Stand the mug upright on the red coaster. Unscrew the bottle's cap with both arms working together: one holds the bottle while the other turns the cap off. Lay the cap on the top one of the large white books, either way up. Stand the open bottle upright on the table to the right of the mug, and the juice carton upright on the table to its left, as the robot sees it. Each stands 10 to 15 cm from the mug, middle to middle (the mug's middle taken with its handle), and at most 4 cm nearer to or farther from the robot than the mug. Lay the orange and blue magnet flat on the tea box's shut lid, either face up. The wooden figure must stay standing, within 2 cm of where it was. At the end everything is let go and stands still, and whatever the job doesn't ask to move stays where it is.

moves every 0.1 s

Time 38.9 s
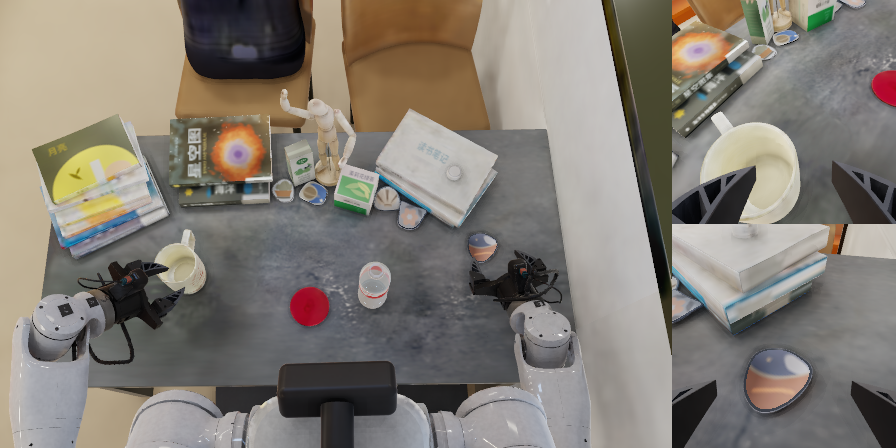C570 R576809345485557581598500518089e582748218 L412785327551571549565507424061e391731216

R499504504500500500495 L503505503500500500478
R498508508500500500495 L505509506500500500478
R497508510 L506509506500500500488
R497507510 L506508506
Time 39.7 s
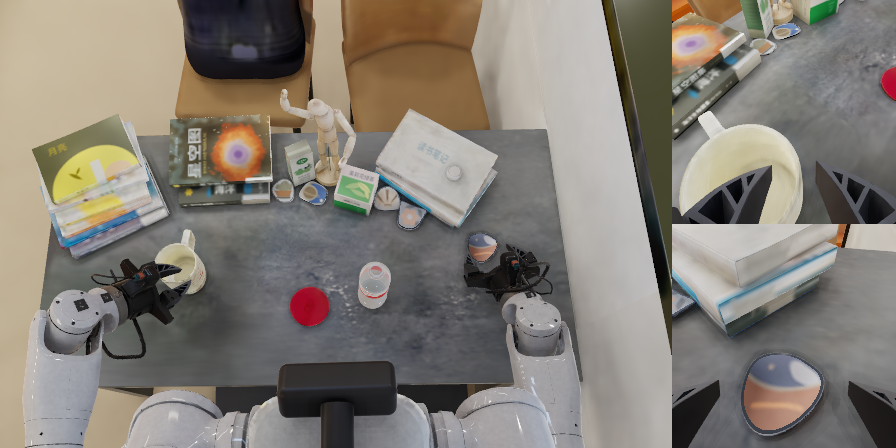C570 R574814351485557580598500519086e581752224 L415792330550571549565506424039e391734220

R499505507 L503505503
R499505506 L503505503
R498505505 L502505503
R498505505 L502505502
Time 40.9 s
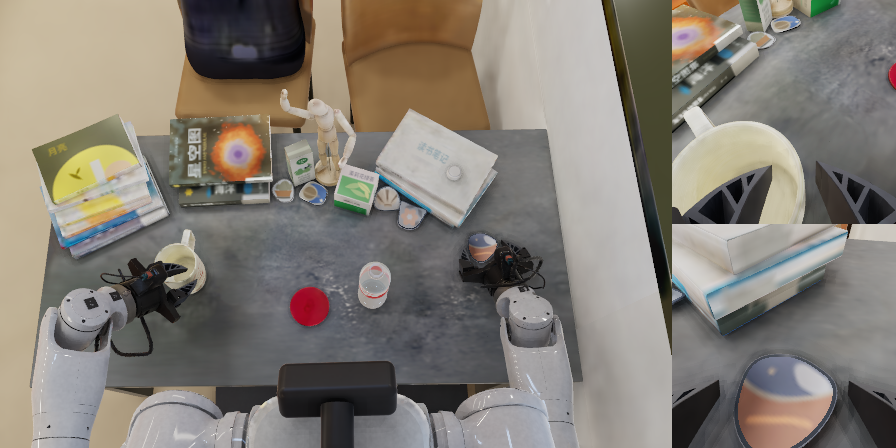C570 R572820355485557580598500518086e580754229 L416797332550571549565507424039e391735222

R500504504 L503504502
R500504503 L503505501
R499504503 L502505501
R499503502 L502503501
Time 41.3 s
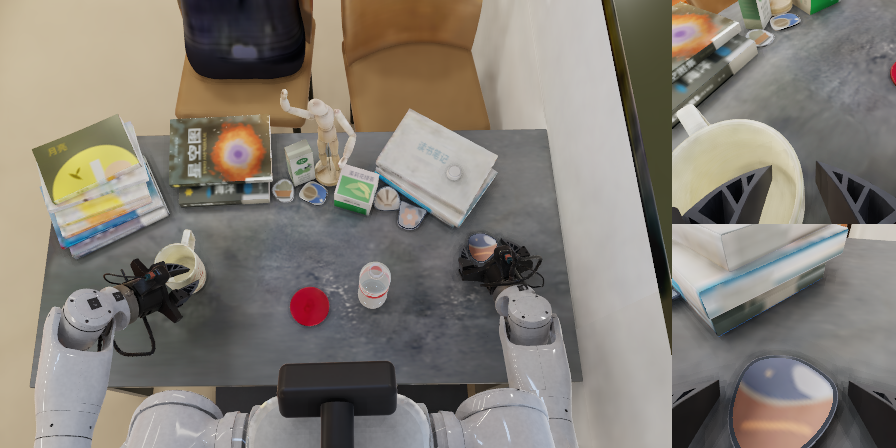C570 R573821356485557581598500518086e579755230 L417799332550571549565507424039e391736222

R499503501 L502501501
R499503500
R499503499
R499503499
R499503499
R499503499
R499502499
R500502499
R500502499499500500460 L500500500500500500461
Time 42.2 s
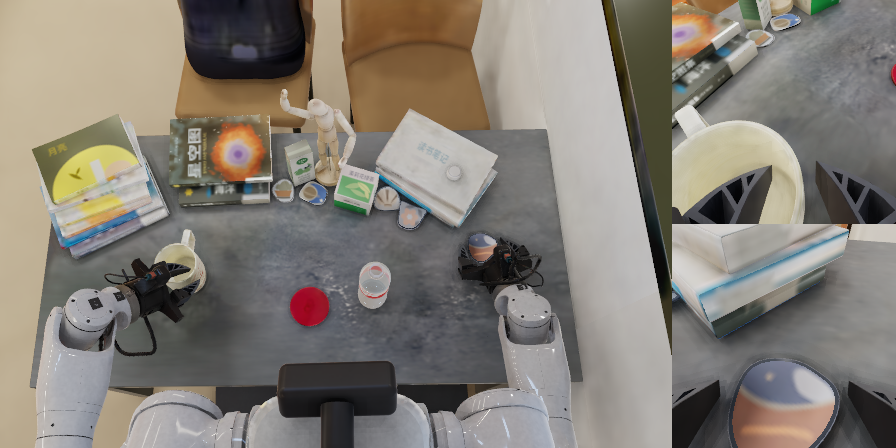C570 R572821357485557581598500518079e579755231 L417799333551571549565507424032e392736222

R500502499499500500460 L500500500500500500461
R500502499499500500460 L500500500500500500476
R500502499499500500460 L500500500500500500493
R500502499499500500460 L500500500500500500492
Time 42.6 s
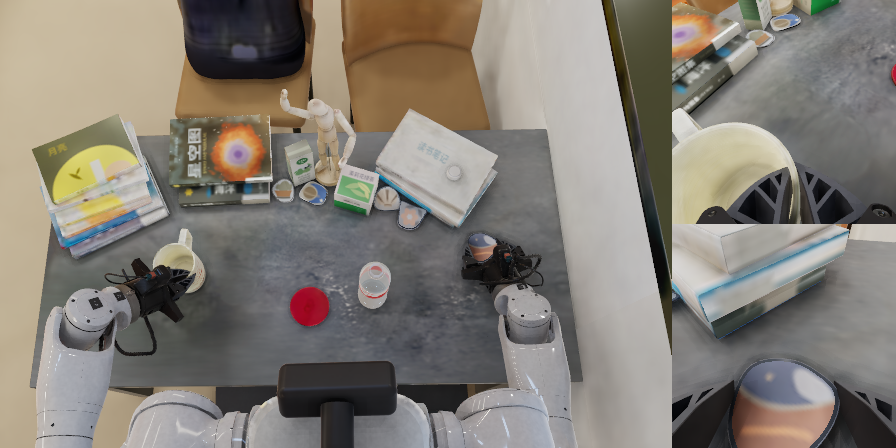C570 R572821357485557581598500518066e579755231 L417799333550571549565507424009e392736222

R500502498499500500460 L500500500500500500492
R500495498 L500493500
R500488498 L500486500
R501486500 L500486501
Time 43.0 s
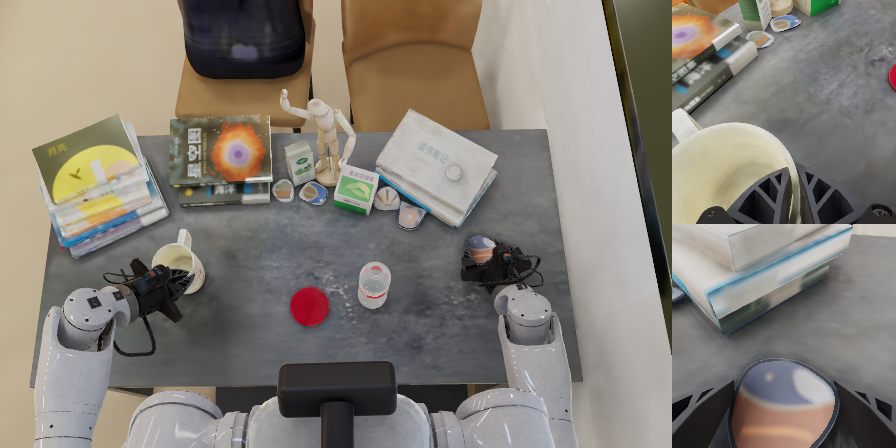C570 R572820355484559579598501519066e579755230 L417797332550571549565506424009e391736222

R503485504 L500490502
R502488503 L500494501
R502489502 L500493502
R502489502 L500493502
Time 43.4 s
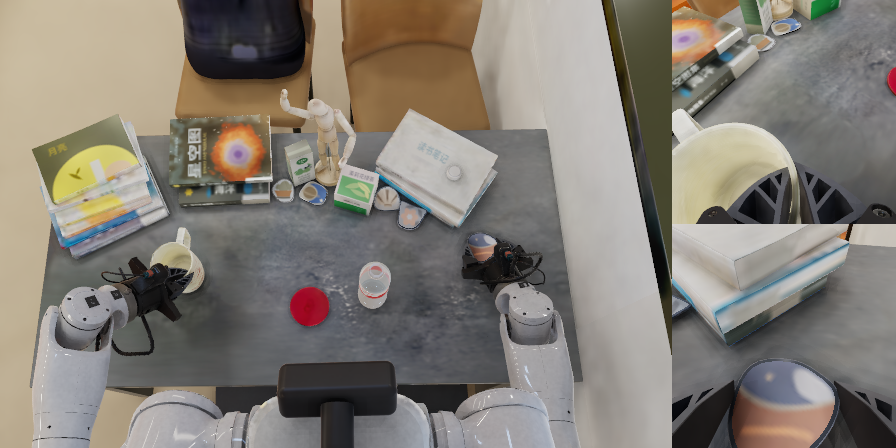C570 R572816355484559580598501519066e580754229 L417795332550571549565506424009e391735222

R503490503 L500493502
R503490503 L501494501
R503491502 L501494501
R502491502 L501494502
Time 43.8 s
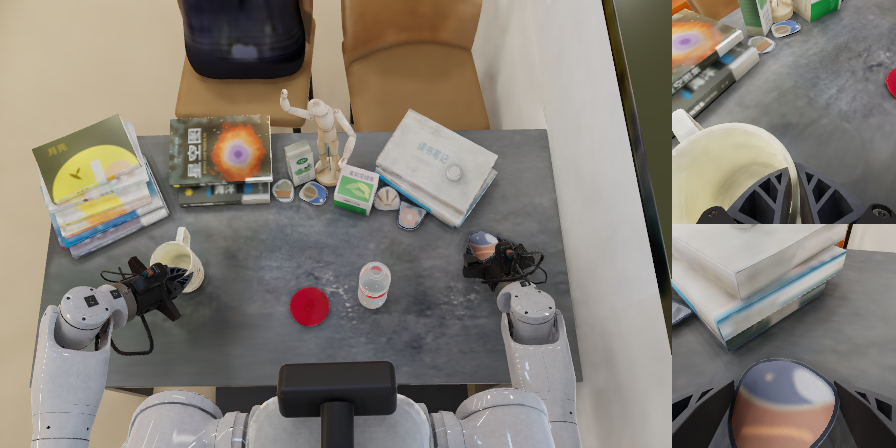C570 R572814355484559580598501519066e580754229 L417794332550571549565506424009e391735222

R502491502 L500494502
R502491503 L500495502
R503491503 L500496502
R503490502 L501496501
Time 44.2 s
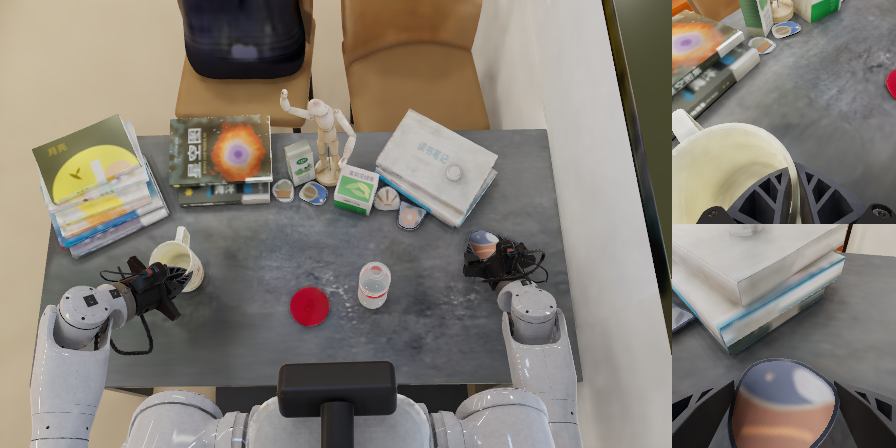C570 R572813356484559580598501519066e581753228 L417794332550571549565506424009e391735222

R502490502 L501496501
R502491502 L500498501
R502491503
R502493502
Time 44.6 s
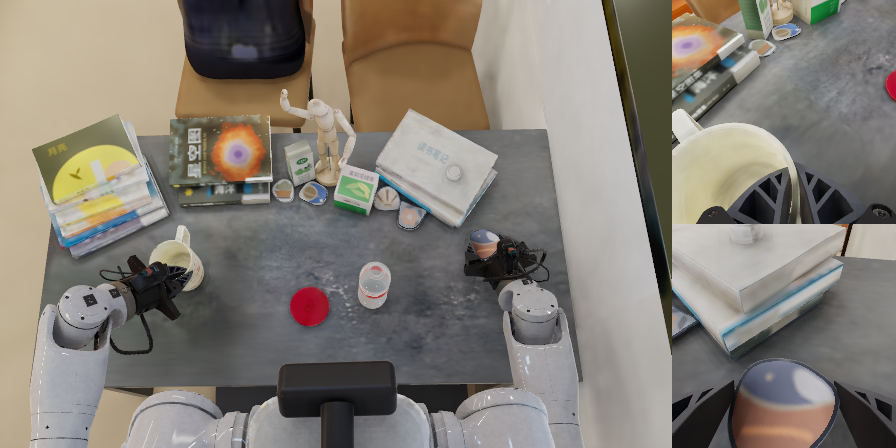C570 R572811356484559580598501519066e581753228 L417793333550571549565507424009e391735222

R502494502
R502496502
R502495503
R502495503
R502496502
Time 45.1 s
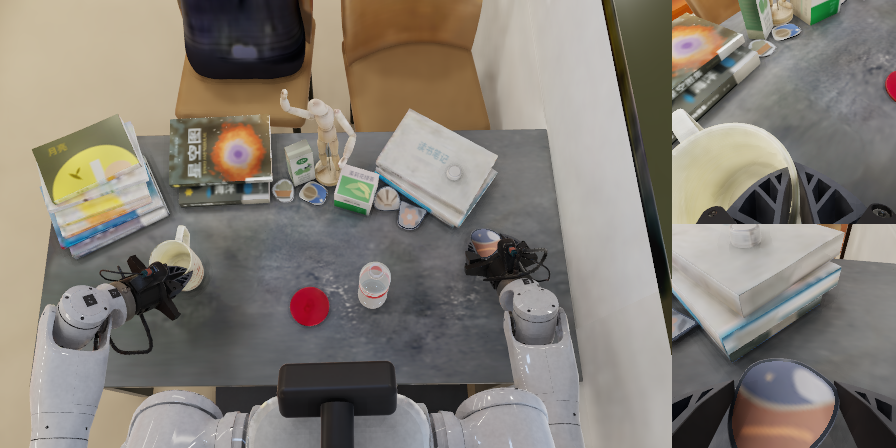C570 R572810356485558580598501518066e581753228 L417793333550571549565507424009e391735222

R501498501
hold
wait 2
R498494502
R496489503
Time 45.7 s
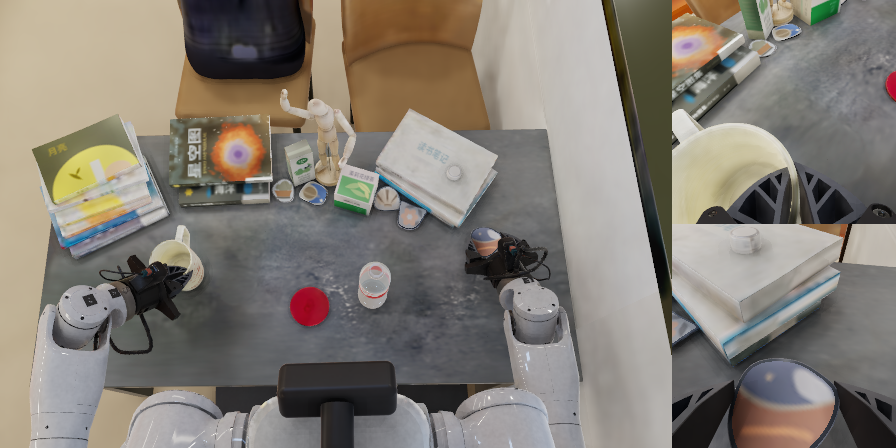C570 R572809356485558580598500518066e581753228 L417793333550571549565507424009e391735222

R495486503
R496489503
R494491503 L503500499
R492490504500499500490 L505500498
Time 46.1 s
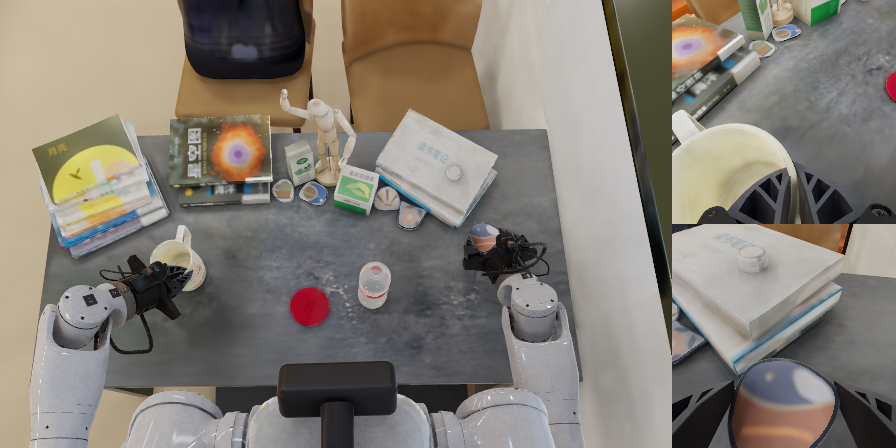C570 R570804357485558580598500518066e581753228 L418793333550571550565507424008e391735222

R490488505 L508500497
R490489505500498500490 L508501497
R490489505 L508502496
R490489504 L508503496500501500493
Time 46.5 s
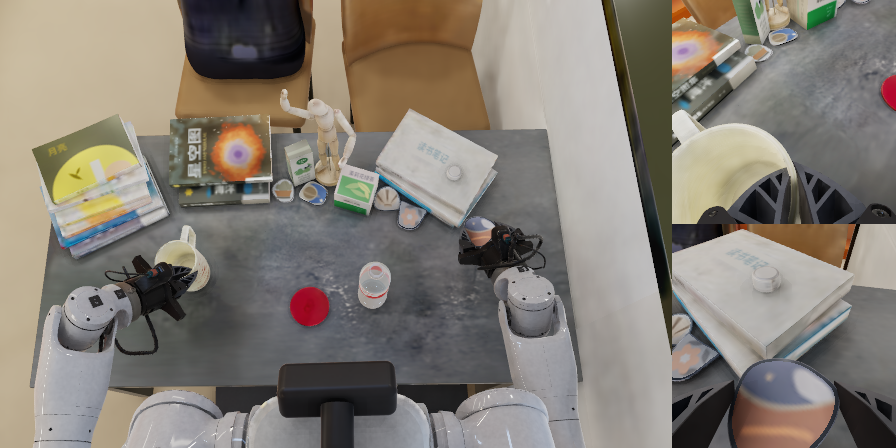C570 R567799359484558580598500520066e582753229 L420792332551571550565507424008e391735221

R490490504 L507503496
R488494505501497500490 L510502496
R485498506501496501490 L513502495
R485500506500496500490 L515502494499502500493
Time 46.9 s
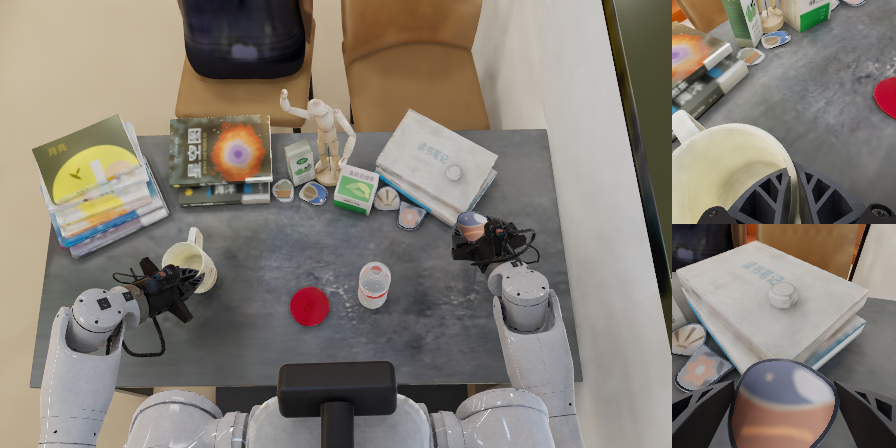C570 R562797361481557580597500523066e582754231 L424793331551570549564507423008e392735220

R485500506499496500490 L514502494
R485500506499496500490 L513501495
R486500507500496500490 L514501495
R485501506500496500490 L514502494500501500493
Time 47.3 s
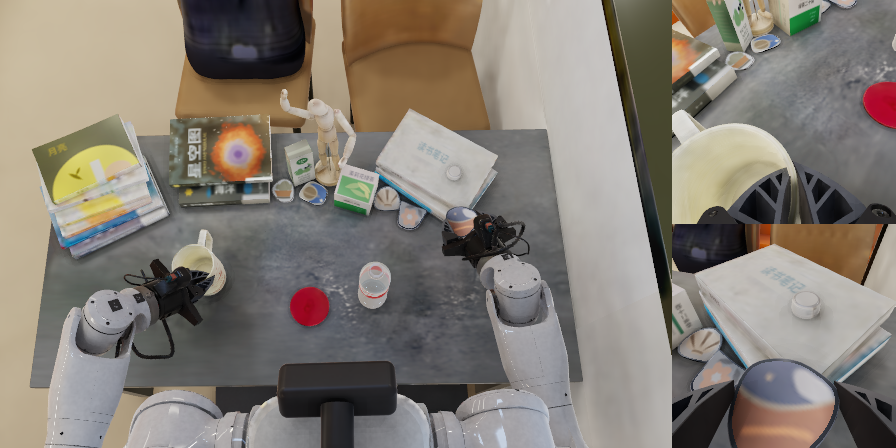C570 R556796364477557579596500528066e582755235 L429793330552571548563507423008e393736219

R489501505 L511502495
R488501505499497500490 L511502495
R487501505499496500490 L514502495500501500493
R485501506500496500490 L516502494
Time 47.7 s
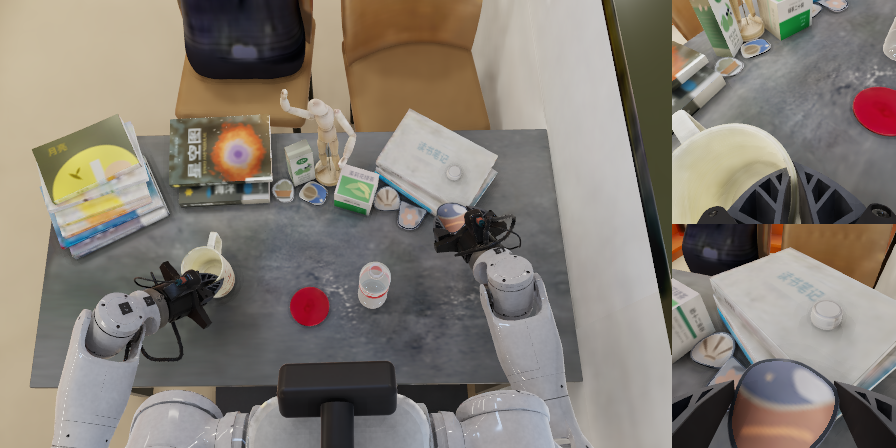C570 R552796365474557578595500532066e582755238 L433793329552571548562507422008e394736218

R486502506500496500490 L515502494499501500493
R485502506500496501490 L515502494499502500493
R485501506500496500490 L516501494
R485501506500496500490 L515500495e507505496
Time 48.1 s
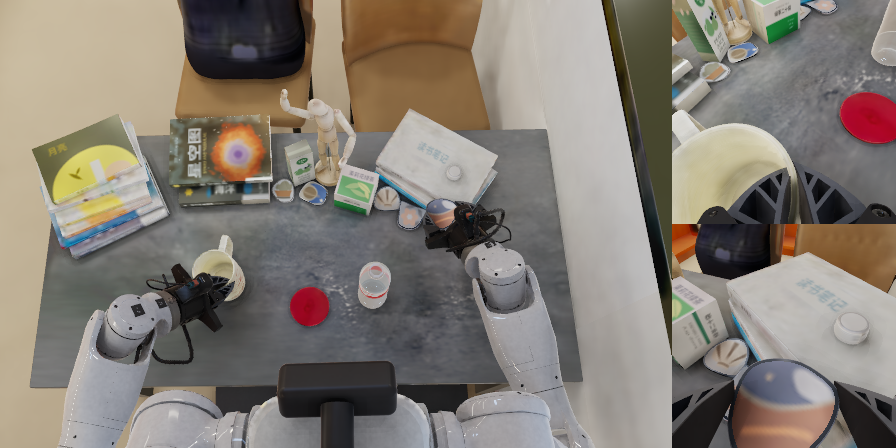C570 R546796368470557576593500537066e582756242 L439793327553571546560507421008e394737218

R488501505499497500490 L513501496
R489502505499497500490 L513501496500501499493
R486501506500496500490 L514500496
R485502506500496500490 L515500495
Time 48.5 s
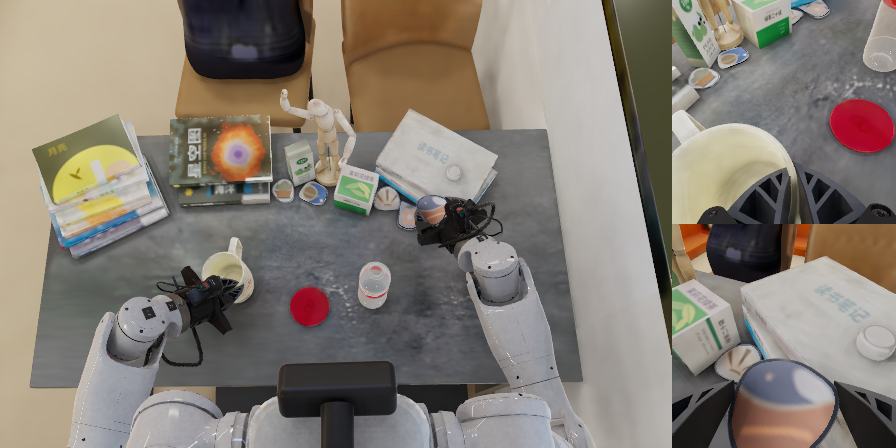C570 R541797370466557575591500541066e581757246 L444793326554571546560507420008e396738217

R485501506500496500490 L516501495500502500493
R485501506500496500490 L516501494
R485501506500496501490 L515500495
R484501506500496501490 L516500495
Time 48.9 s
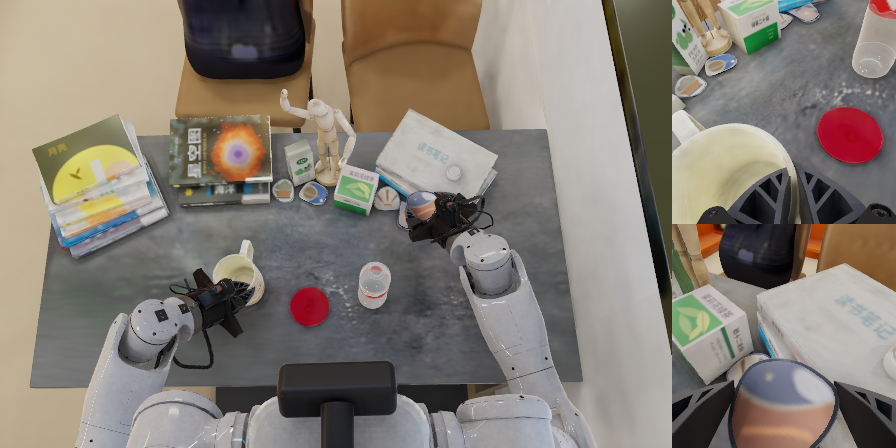C570 R536797373463557573589500546066e581757250 L450794324554571545559507419008e397739217

R487502505499497500490 L513501495500501500493
R487501505499497500490 L513500495
R486501505500496500490 L514500496500501500493
R484502505500496500490 L516500495
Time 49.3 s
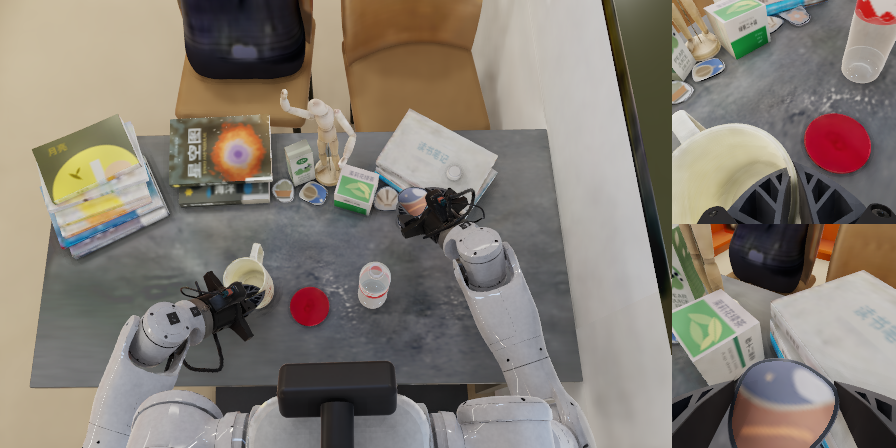C570 R531797375460557571587499550066e580757254 L455794322555571544557506418008e398739217

R484502506500496501490 L515500496501501500493
R484501506500496501490 L516500495501502500493
R485501506499496500490 L516500495
R484501506499496500490 L516500495
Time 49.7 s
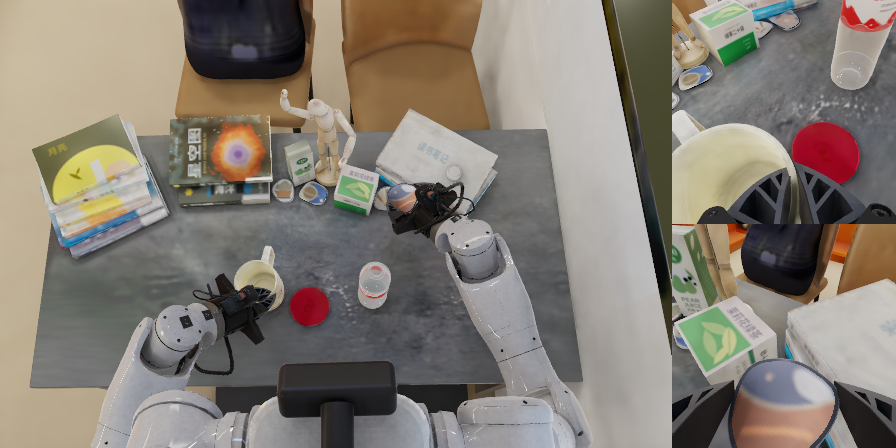C570 R526797377456557569584500554066e579757258 L461794321555571544556507417008e399740217

R487501505 L513499496
R487502504500498500490 L513499496500501499493
R486502505 L514500497
R484502506500498501490 L516500496500501500493
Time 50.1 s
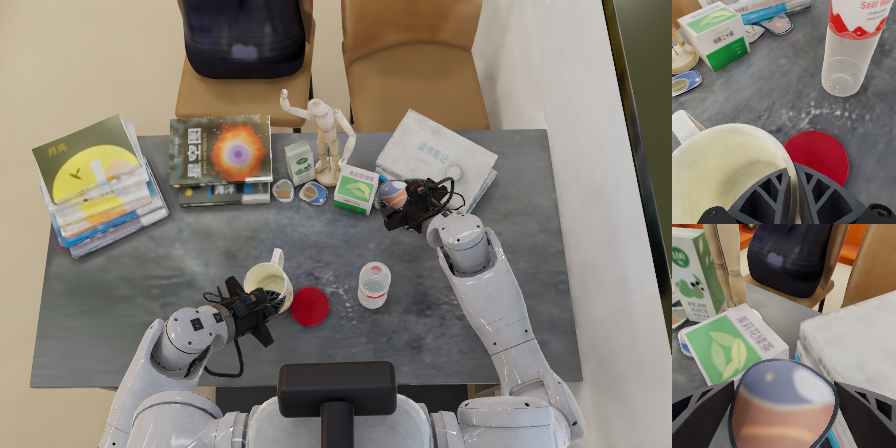C570 R521797379454557568583500556066e577758262 L466794319556571543555507417008e400742217

R484502506500497501490 L516499495
R485502506 L516498495500502500493
R484501506499498500490 L516499495
R484501506 L516499496
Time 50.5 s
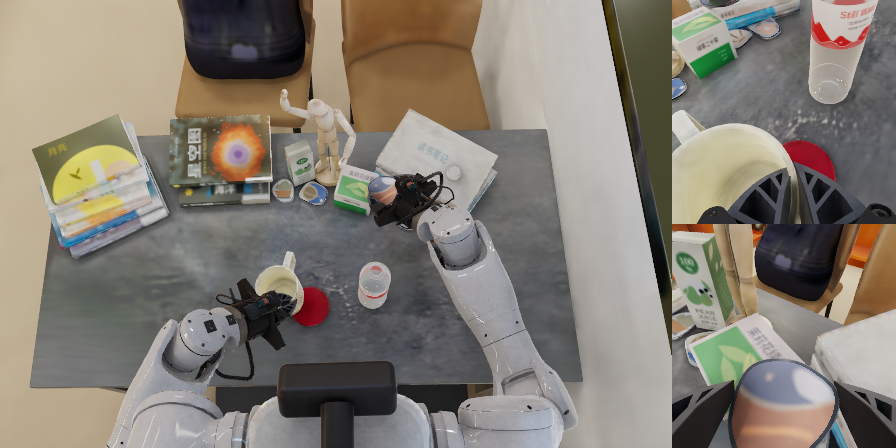C570 R515798382452557566581500558066e574758265 L471795318556571542554507416008e401743218

R487501505500498500490 L513499497
R488502504 L513499497501501499493
R487502504 L513499497
R486502505 L513499496
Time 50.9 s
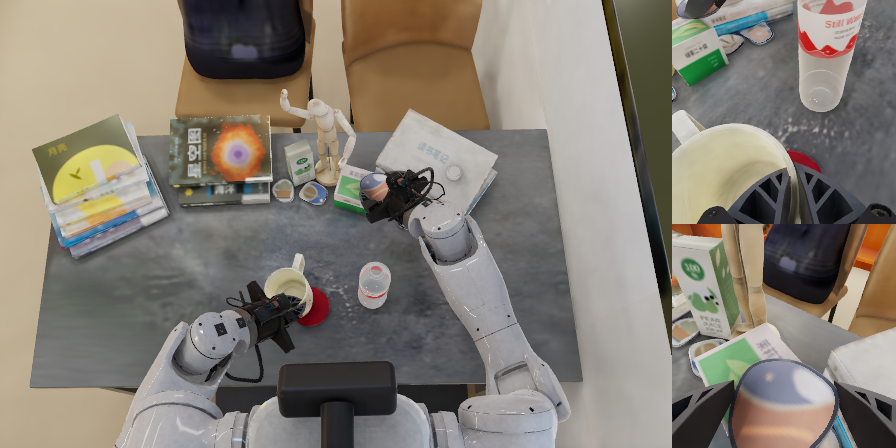C570 R511798384451557566580500559066e571758268 L476795317557571542553507416008e402744218

R488502504 L512499497500501500493
R490501504 L511499497
R490501503 L510499498
R491502503 L509499498501501499493
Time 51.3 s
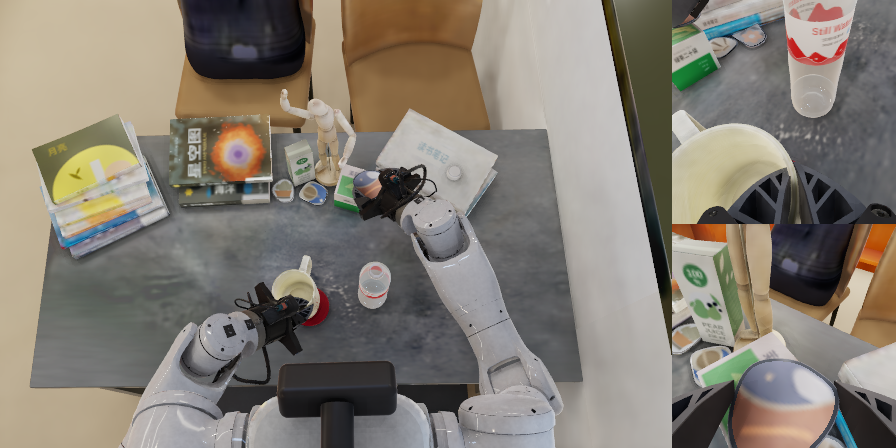C570 R507798385451557566580500559066e569759270 L479795316558571541552507415008e403745219

R491502502 L509499498
R492501502 L508500498e507505499
R493501502 L507500498
R494501502 L507499498
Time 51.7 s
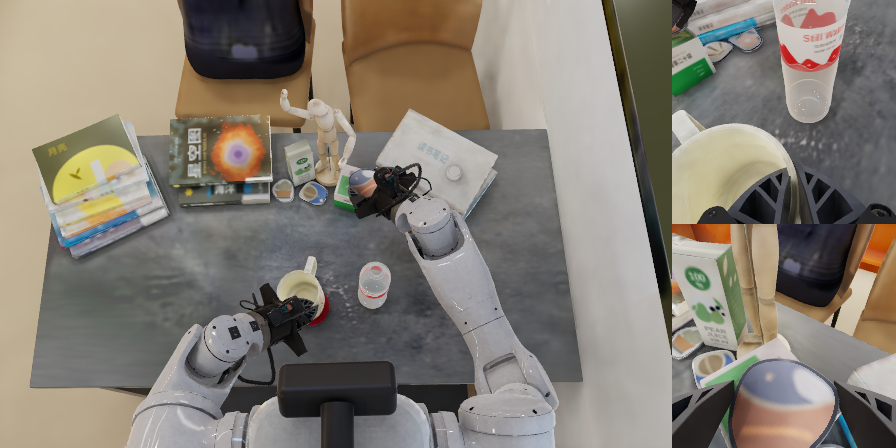C570 R505798386451557566580500559066e567759271 L481795315558570541552507415008e405746219

R494501502 L506499498
R494502501 L505500499
R495504501 L504502499500501500493
R495505501 L503504499
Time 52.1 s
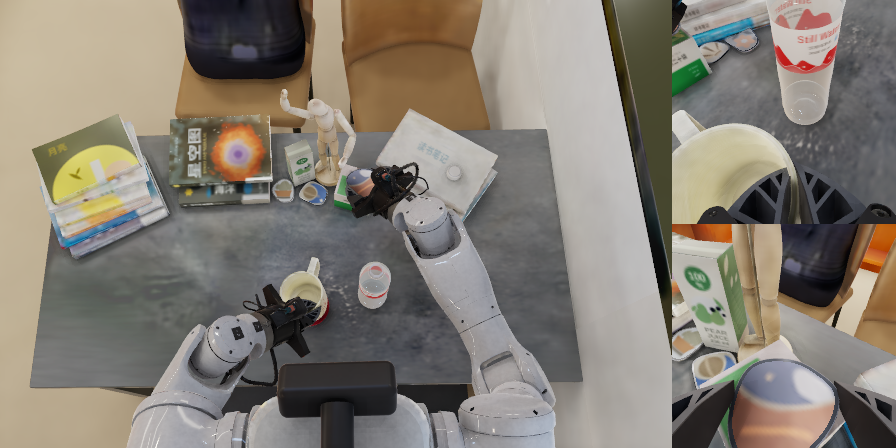C570 R504799387451557566580500559066e566759272 L483796315558571540551507414008e405747219

R495504501 L503504499
R495504501 L503505499
R496504501 L503504500
R496504500 L503504500
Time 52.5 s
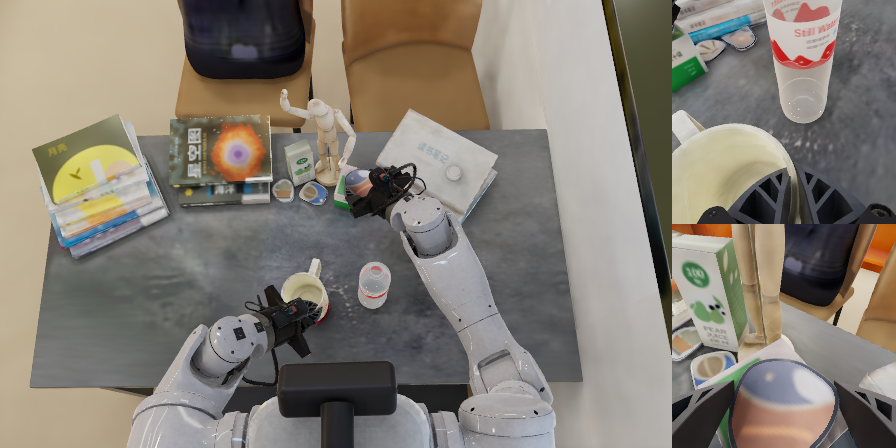C570 R503801387451557566580500559066e565759273 L483797315558571540551507414008e405747219

R496504500 L503505499
R496502501 L502504499
R497501500 L501503499
R497500500 L501503499
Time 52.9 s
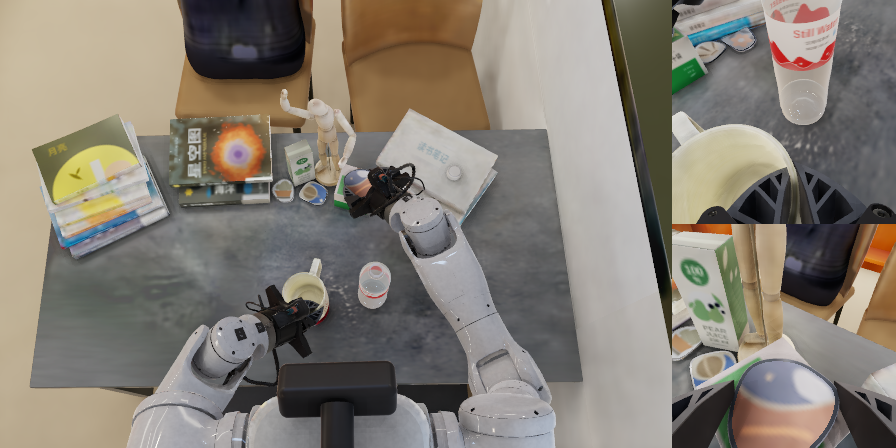C570 R503802388451557566580500559066e565759273 L484798315559570540551507414008e406747219

R498501500 L501503499
R498501499 L501503499
R498500499 L501503499
R498500499 L500503499
L500503499
L500503499
L501503498
L501503498
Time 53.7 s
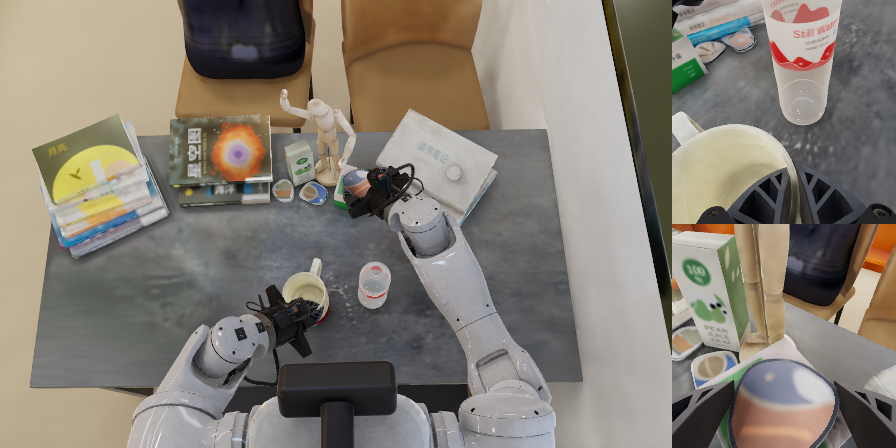C570 R502802388451557566580500560066e565759273 L484798315559570540551507414008e406747219

R499500500500500500516 L500503499500500500523
R500500500500500500516 L500503499500500500523
R500500500500500500513 L500503498499499501516
L500501499
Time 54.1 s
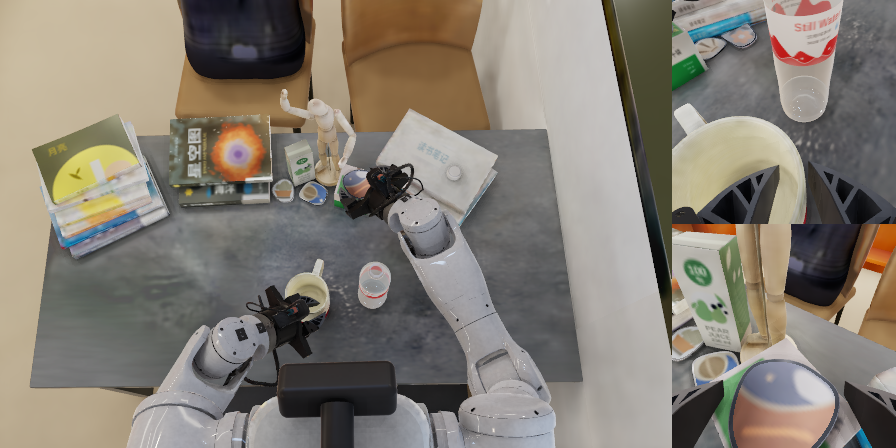C570 R502802387451557566580500560080e565759273 L484798315558571541551507414029e406747219

L502499499
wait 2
R504494496 L499490499
R507487491 L498480499
R514479482 L497474503
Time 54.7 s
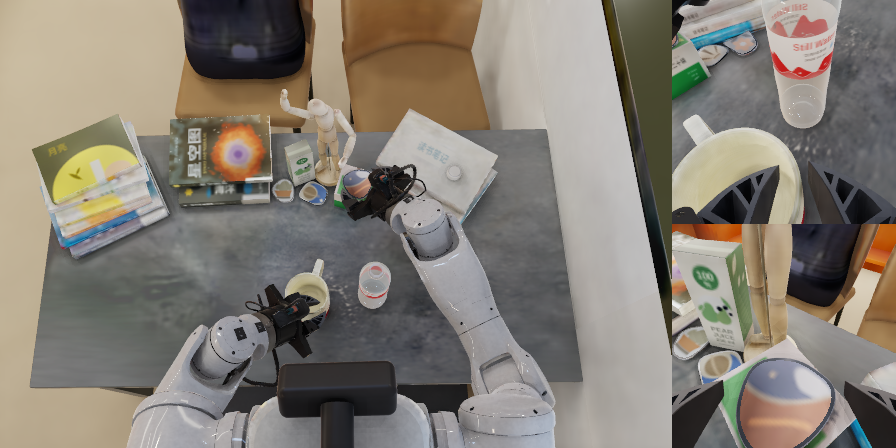C570 R503799386451558565580500560080e566759272 L484794315558571541551507414029e406747219

R519475475 L496472505
R516481481 L495481511
R511489488 L495493515
R507493491 L494499516
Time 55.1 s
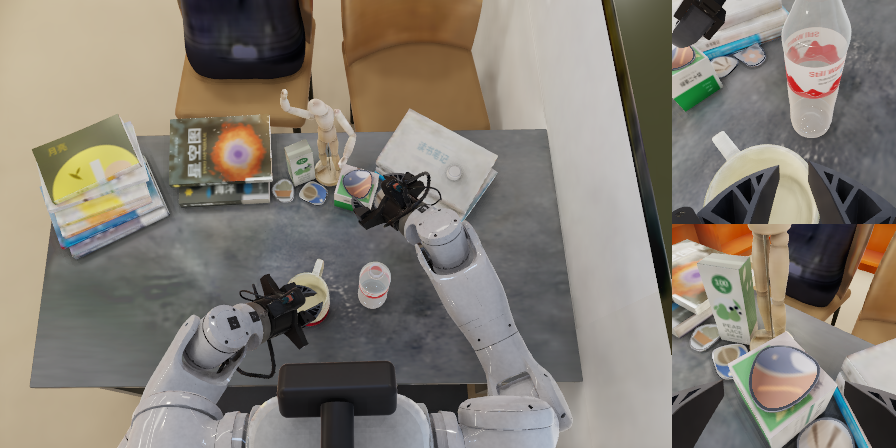C570 R509791378451557566580500560080e573759264 L482787318558570540551507414029e404748223

R507494491 L494499516
R507494491 L495499516
R507494491 L495499515e504507511
R507494493 L495499513e505506509
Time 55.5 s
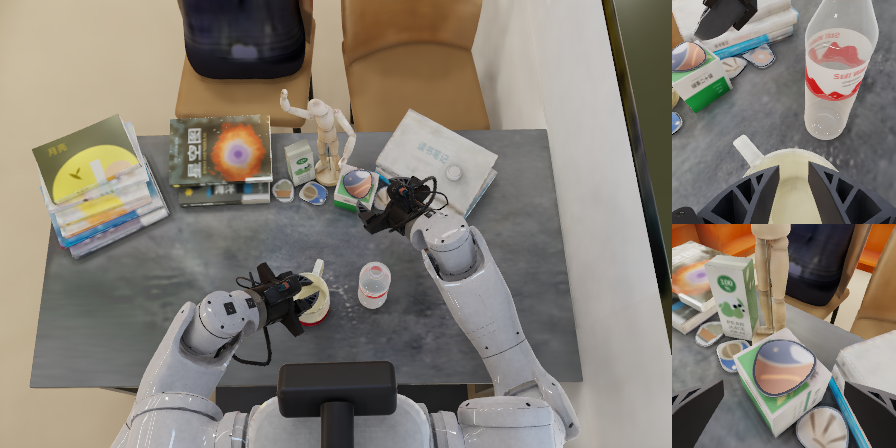C570 R511789374451557566580500560080e575759261 L480787324558571540551507414029e404750228

R505496495 L495499515
R504498496 L495500516
R503498496e508496499 L495500517
R503498497e509496499 L495500516
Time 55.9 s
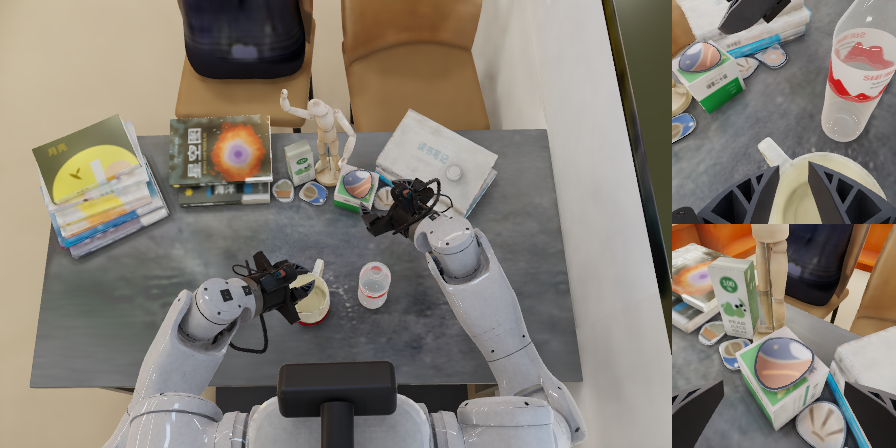C570 R513787373451557566580501560080e577758260 L478787329558571540551507414029e405752232

R503498497 L496499515
R503497497 L496499515
R503498497 L496499515
R504498498 L496500514
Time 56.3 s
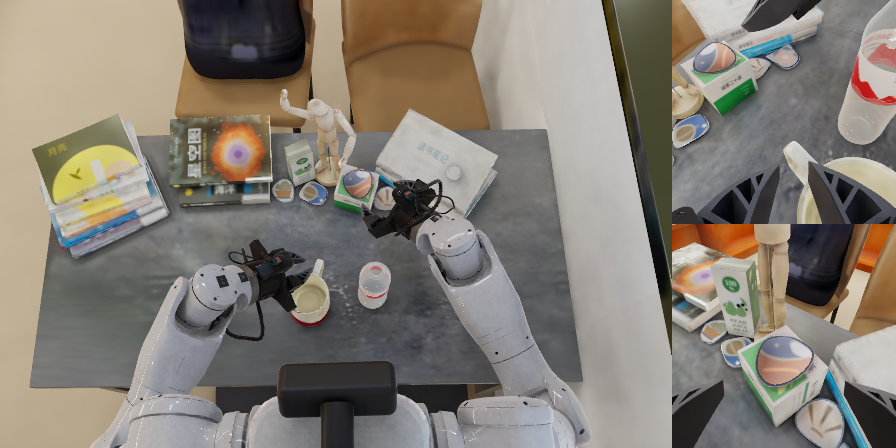C570 R513786372451557566580500560080e579757259 L477787335558571541551507414029e405753237

R503499499 L497500514500501499537
R502500499 L497500514500501499537
L496500515499500500523e505504512
L496500514499500500505e505504512
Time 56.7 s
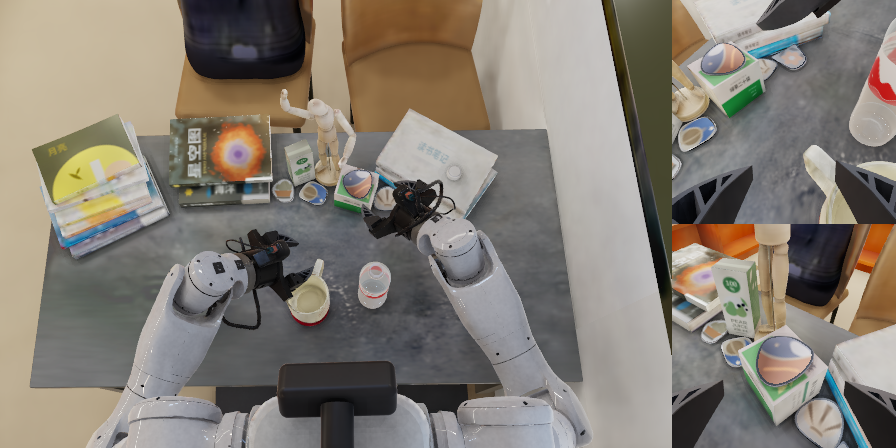C570 R513786371451557566580500560080e579757259 L475787340559571539550506414066e405754242

Re506496502 L495499517
Re507496502 L495500517
L496500516
L497499513500501499500
